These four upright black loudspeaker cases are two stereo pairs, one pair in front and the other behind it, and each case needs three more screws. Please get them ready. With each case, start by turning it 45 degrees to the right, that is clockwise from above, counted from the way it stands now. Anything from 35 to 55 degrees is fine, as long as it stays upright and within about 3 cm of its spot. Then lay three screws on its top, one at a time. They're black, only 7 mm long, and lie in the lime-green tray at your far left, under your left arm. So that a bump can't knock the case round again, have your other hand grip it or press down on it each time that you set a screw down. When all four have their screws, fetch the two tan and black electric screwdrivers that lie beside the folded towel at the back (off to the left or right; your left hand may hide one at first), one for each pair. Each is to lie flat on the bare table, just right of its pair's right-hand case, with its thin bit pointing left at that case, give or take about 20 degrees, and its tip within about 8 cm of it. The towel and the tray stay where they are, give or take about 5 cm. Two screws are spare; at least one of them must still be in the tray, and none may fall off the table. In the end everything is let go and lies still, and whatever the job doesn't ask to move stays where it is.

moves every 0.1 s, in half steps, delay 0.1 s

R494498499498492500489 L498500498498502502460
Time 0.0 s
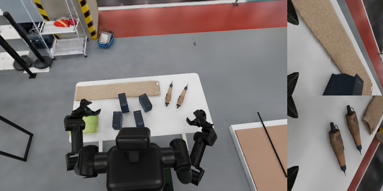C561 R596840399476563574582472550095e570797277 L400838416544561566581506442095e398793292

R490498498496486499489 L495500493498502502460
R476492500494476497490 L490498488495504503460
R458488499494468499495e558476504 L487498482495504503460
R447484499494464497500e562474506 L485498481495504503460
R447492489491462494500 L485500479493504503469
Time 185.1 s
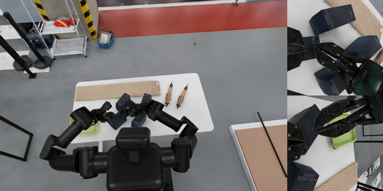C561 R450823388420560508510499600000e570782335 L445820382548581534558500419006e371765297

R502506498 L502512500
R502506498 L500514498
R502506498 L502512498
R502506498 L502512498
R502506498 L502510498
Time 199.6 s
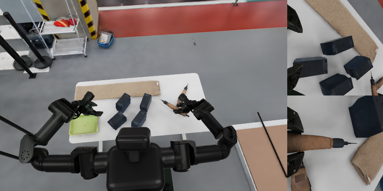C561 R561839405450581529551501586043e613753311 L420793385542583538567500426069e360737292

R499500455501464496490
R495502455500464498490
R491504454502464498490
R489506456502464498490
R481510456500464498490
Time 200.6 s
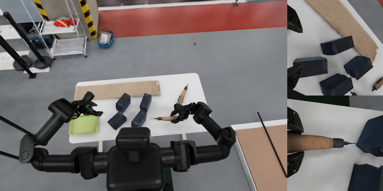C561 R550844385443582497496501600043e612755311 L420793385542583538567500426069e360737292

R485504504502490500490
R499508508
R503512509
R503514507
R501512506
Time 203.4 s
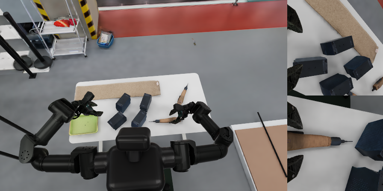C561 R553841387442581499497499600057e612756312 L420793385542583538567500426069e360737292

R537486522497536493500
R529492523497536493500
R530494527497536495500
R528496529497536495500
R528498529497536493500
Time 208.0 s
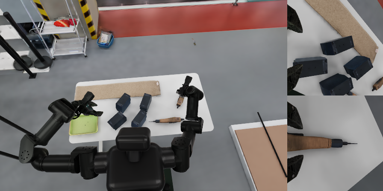C561 R584841443517591537591500459057e573771344 L420793385542583538567500426069e360737292

hold
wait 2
R498512502500502500512
R493522505500502500512
R489530504500500502510
R487528506
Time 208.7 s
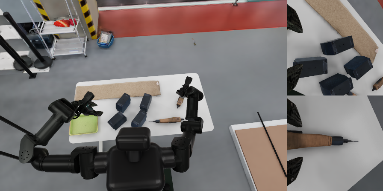C561 R585846443518591537591500458068e573771344 L420793385542583538567500426069e360737292

R489522506
R489516506
R489508504
R489508506
R489512506
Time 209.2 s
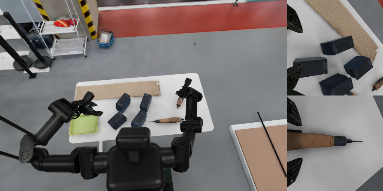C561 R585850444518591537591500458069e573771345 L420793385542583538567500426069e360737292

R489512504
R487512506
R487508506
R487502506
R487498506
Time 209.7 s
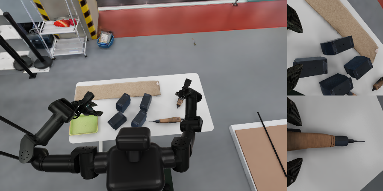C561 R585852444518591536591499458069e572771345 L420793385542583538567500426069e360737292

R487498506
R487500504
R487498504
R491498505
R496500501
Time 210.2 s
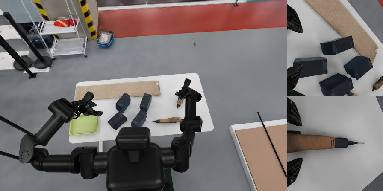C561 R584852445517591537591500458069e572770345 L420793385542583538567500426069e360737292

hold
hold
hold
R498502500500500500460
R498502500500500500460
R500500500500500500460
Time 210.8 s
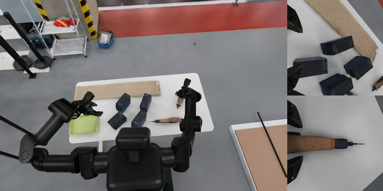C561 R584852445517591537591500458043e572770345 L420793385542583538567500426069e360737292

R498500500500500500460
R498500500500500500460
R498500500500500500460
R498500500500500500460
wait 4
R498482498
R497462495
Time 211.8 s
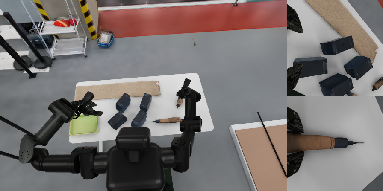C561 R583852443517592536591499458042e572771345 L420793385542583538567500426069e360737292

R500448500502492500490
R500446502504484501490
R509462495502474498490
R510476491503468496490
R508486487501464494490
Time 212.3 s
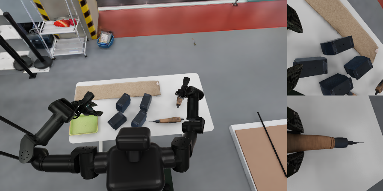C561 R578843442507592539597502477042e577770343 L420793385542583538567500426069e360737292

R504488488501464494490
R508488487501464494490
R506486491503464494490
R510486491503464492490
R505488493503464494490
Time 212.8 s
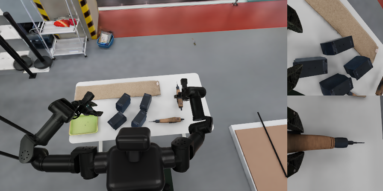C561 R574843437493592539599503512042e587766339 L420793385542583538567500426069e360737292

R505486495503464494490
R507486495503464494490
R505488493503464494490
R505490493503464494490
R505490493503464496490
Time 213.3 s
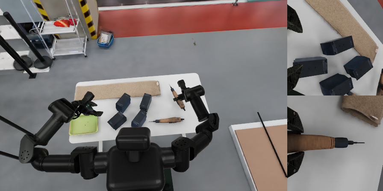C561 R569842433480592535589502545042e594759337 L420793385542583538567500426069e360737292

R505488495505464497490
R507490495505464495490
R503492492503464496490
R501492492503464496490
R505492493503464496490
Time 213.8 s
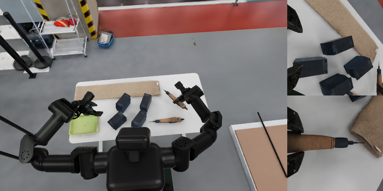C561 R565842429469591527568502573042e598755336 L420793385542583538567500426069e360737292

R505492493503464496490
R505492493503466496490
R503494492503466496490
R503496492503464496490
R501496492502464498490
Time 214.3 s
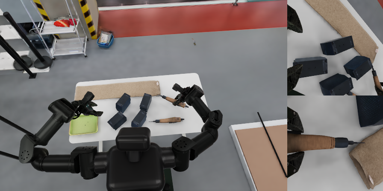C561 R562842425462591515538501592042e598754337 L420793385542583538567500426069e360737292

R497496493502464498490
R491498494502464498490
R491500494502464498490
R496508497502468498490
R500514500502472498490
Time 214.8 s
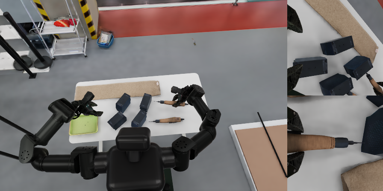C561 R559844422459591502506501600042e595754340 L420793385542583538567500426069e360737292

R504518503502486498490
R505516507
R505514505
R506514503
R506512503
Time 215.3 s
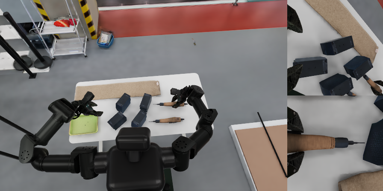C561 R559849422459591499500500600042e591757342 L420793385542583538567500426069e360737292

R506512503
R504512503
R504510503
R506504503
R505500505
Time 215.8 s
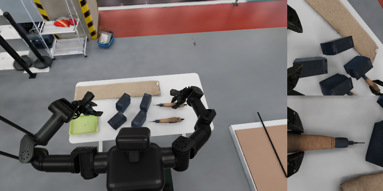C561 R559852422459591499500501600042e589758343 L420793385542583538567500426069e360737292

R505498505
R503496505
R506496503
R506496503
R506496503
R508496503
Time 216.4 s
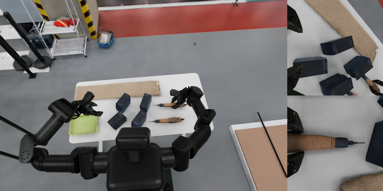C561 R559852422459591499499500600042e589758343 L420793385542583538567500426069e360737292

R506496503
R506496503500500500516
R504498501500500500516
R506486501500500500514
R511478498500500500506
R524456500
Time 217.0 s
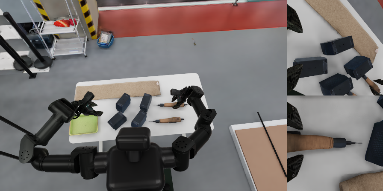C561 R560849422459591500499499600057e591756342 L420793385542583538567500426069e360737292

R529442499
R528434503
R526432502
R518440501
R514450502
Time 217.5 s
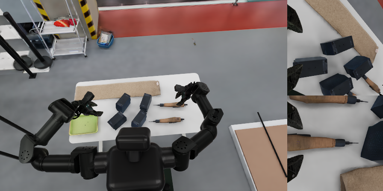C561 R566833423459591500499499600057e597750340 L420793385542583538567500426069e360737292

R508466499
R506476499
R504490499
hold
hold
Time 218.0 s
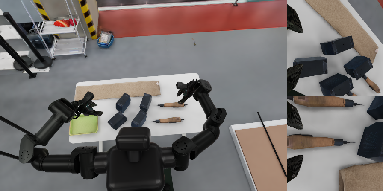C561 R567827423459591500499499600057e599748339 L420793385542583538567500426069e360737292

hold
hold
hold
hold
hold
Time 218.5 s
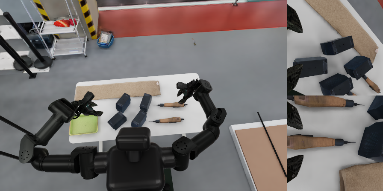C561 R568827423459591500499499600057e599748339 L420793385542583538567500426069e360737292

hold
hold
hold
hold
hold
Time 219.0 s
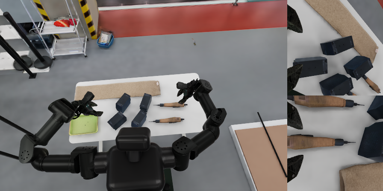C561 R568827423459591500499499600057e599748339 L420793385542583538567500426069e360737292

hold
hold
hold
hold
hold
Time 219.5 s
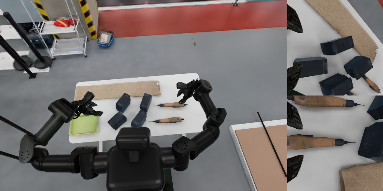C561 R568827423459591500499499600057e599748339 L420793385542583538567500426069e360737292

done
